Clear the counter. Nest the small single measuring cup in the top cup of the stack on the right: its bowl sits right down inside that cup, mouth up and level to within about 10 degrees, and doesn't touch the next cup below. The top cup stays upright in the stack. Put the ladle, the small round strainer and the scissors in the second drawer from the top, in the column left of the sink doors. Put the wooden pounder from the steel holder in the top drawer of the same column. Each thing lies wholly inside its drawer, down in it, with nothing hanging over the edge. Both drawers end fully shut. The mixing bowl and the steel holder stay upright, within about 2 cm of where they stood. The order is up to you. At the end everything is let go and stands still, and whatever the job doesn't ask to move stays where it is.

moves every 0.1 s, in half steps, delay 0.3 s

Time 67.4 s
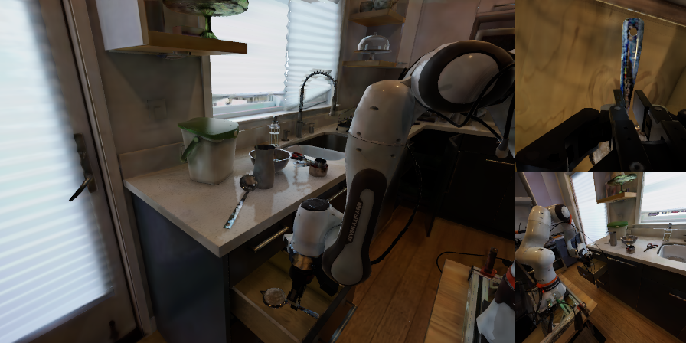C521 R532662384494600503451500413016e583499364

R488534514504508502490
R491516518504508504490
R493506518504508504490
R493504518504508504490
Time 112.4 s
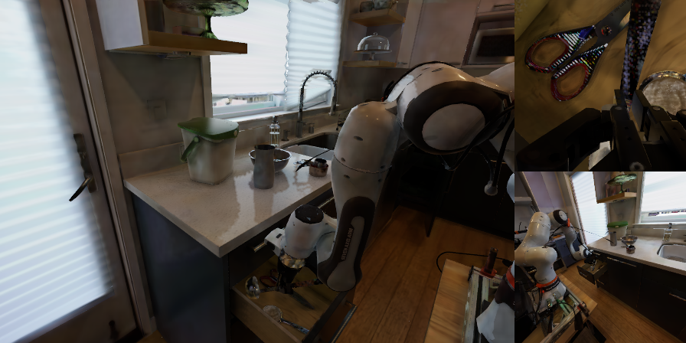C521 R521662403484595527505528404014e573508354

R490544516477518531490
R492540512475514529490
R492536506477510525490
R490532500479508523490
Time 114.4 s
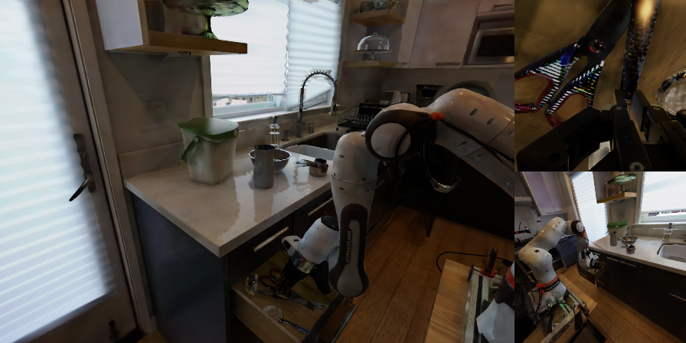C521 R519675408458590512481504402014e579525384

hold
R504498498
R504498498
R504498498
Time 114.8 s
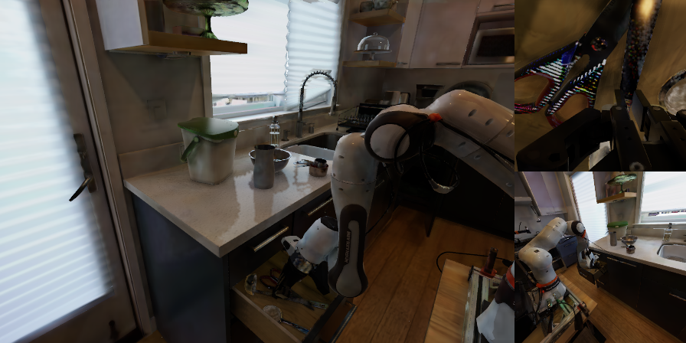C521 R518675409458590512480503402014e579525384

R504498498
R504498500
R504498500
R504498500
R504498500
R504498500
R504498500
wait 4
R502496500500498500514
R502496500500498500514
R514476494500500498514
R526456485498502496507
R551422461496510486500
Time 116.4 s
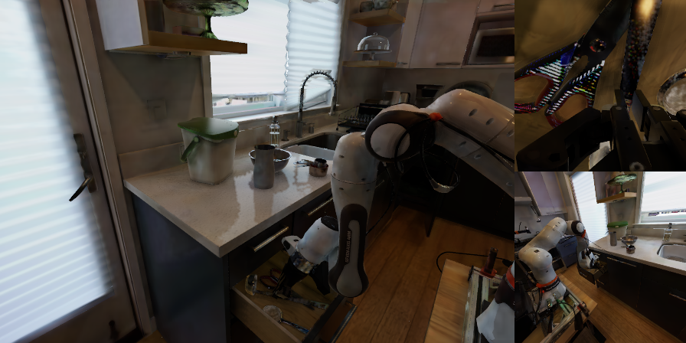C521 R519675409458590512480503402017e579524384

R572396440493518478500
R592380411489528470500
R601370389487534466500e563322380
R612378373483540466490
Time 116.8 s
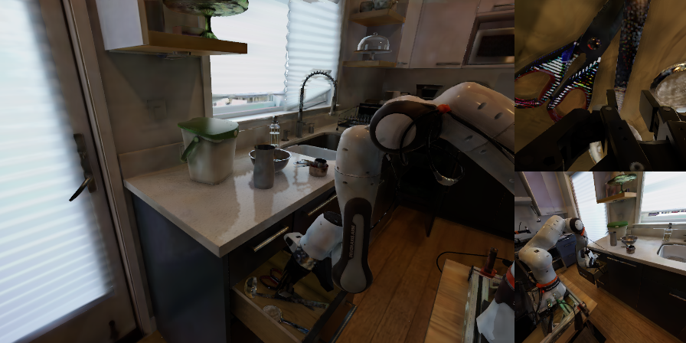C521 R522669407460591511480503402028e581518382

R620386367483544470490
R628412362481546473481
R630434360481548473489
R624478364483550472484
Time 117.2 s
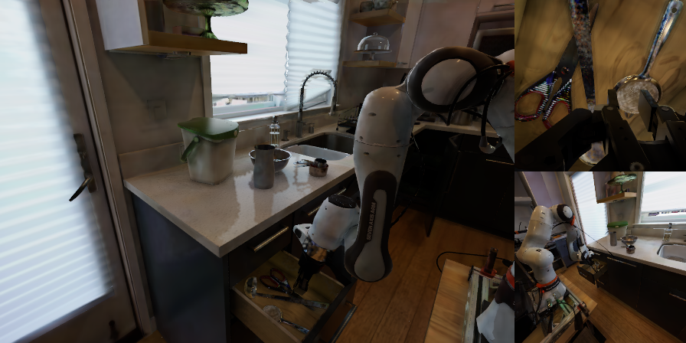C521 R535654392477597509467501406022e588496369

R614514371485550472493
R583556396489546474494
R558588420493542478500
R517590464498530486500
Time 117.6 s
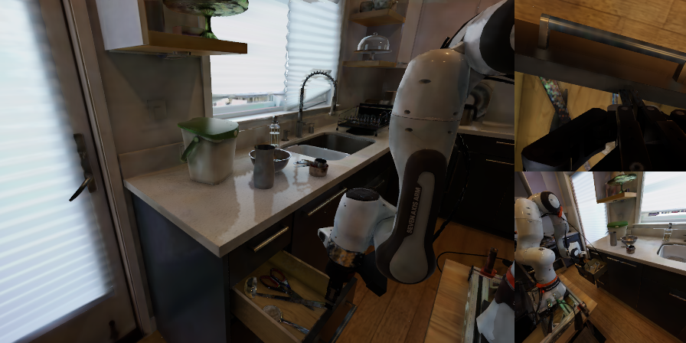C521 R555646371494600502448499414003e597483356

R490588494500522494500
R462568517502516502500
R449552527504512506500
R445538532504510508500
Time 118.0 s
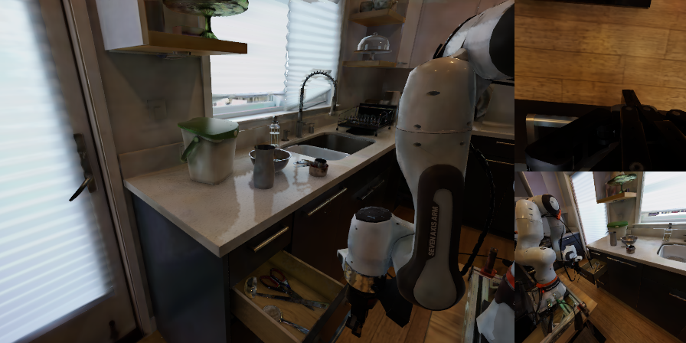C521 R567654358506600498436502423000e593485352

R445528534504510510500
R445522538506508512500
R443520544506508514500
R424520562509506522500
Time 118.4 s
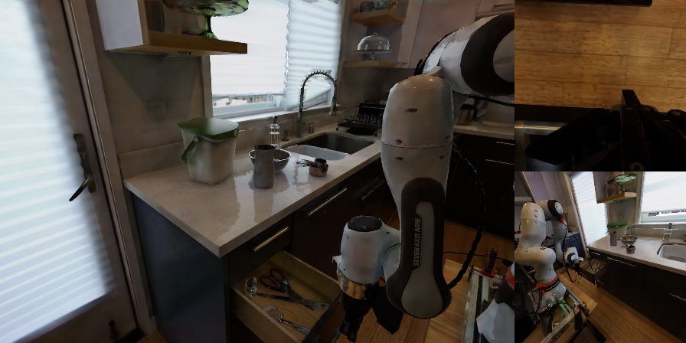C521 R565659360507600497435502424000e587490354

R400522583511506528500
R363522618517504538500
R334524645519502543500
R317524661523500547500
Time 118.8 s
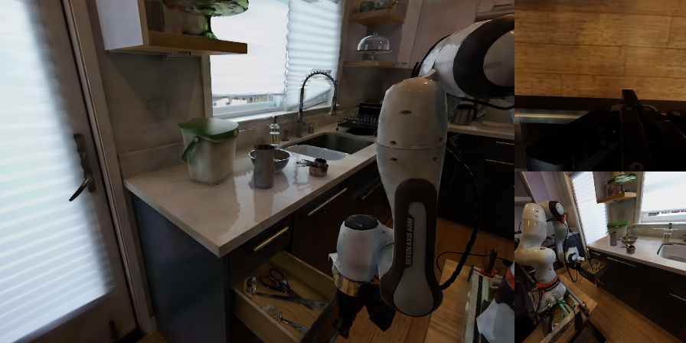C521 R560660363503600499433501426000e586492356

R307524670525498547500
R311526665525498545500
R318526657525498541500
R346524632521498533500
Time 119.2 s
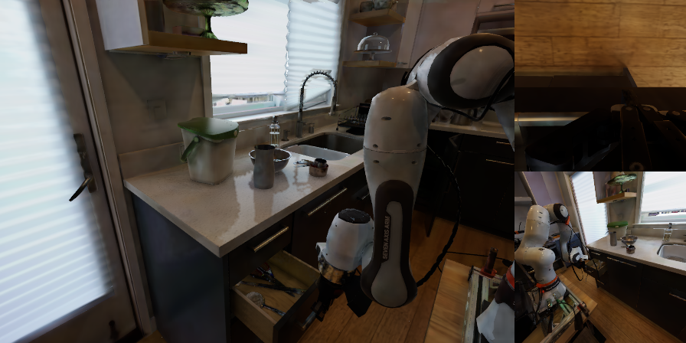C521 R545660378487599505432495426000e584497362

R369524610519496529500
R396522585515496524500
R416522568513496520500
R428520558511498518500
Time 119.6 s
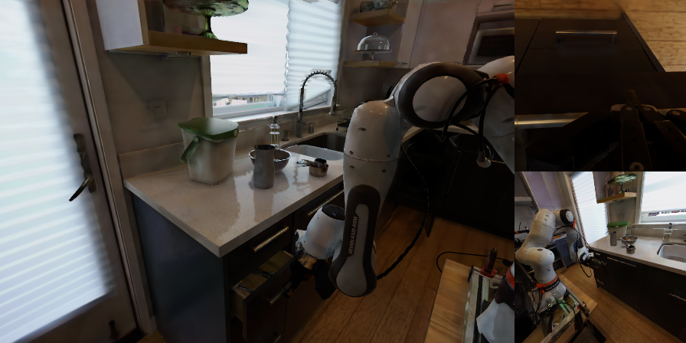C521 R524661397471595514434491426000e580505369

R433518552510498516500
R445516544508498514500
R453514535508498512500
R463512529506498510500
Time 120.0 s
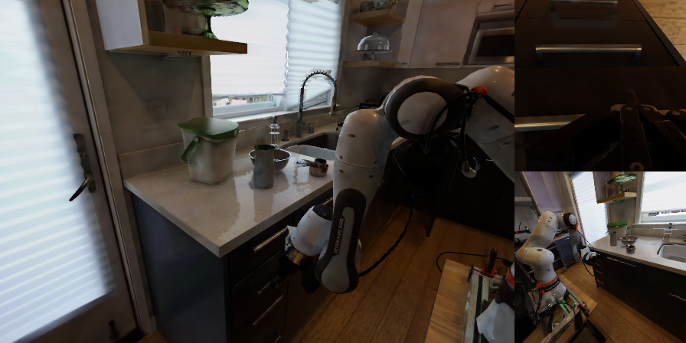C521 R516662404465592518435490425000e578511372

R467510525506498510500
R471510523506498510500
R471510521506498510500
R473508521506500508500
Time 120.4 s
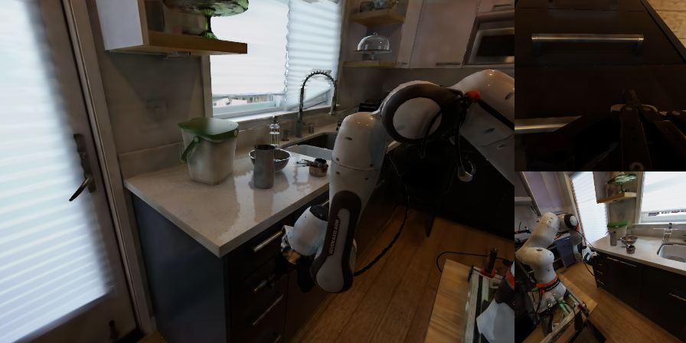C521 R513663406464591519435490425000e577513373

R477508519504500508500
R480504515504500506500
R482500515504500506500
R484498512
